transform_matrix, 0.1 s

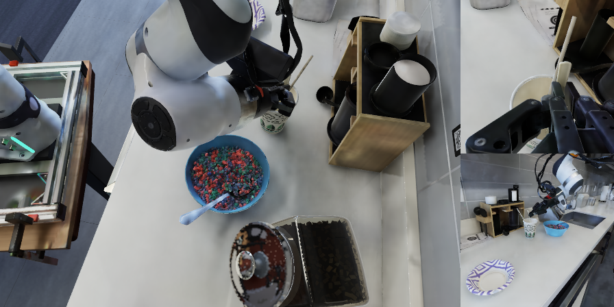R 636 -79 146, 61 56 -57, 72 -69 9, 10. Camera 512 -469 651, 2 45 -90, 100 -7 -1
matrix: 0.341 0.718 0.606 0.636 0.464 -0.690 0.556 -0.079 0.818 0.092 -0.569 0.146; gripper: 0.010

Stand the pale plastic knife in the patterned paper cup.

matrix: 0.341 0.718 0.607 0.636 0.464 -0.690 0.556 -0.079 0.818 0.092 -0.568 0.146; gripper: 0.004
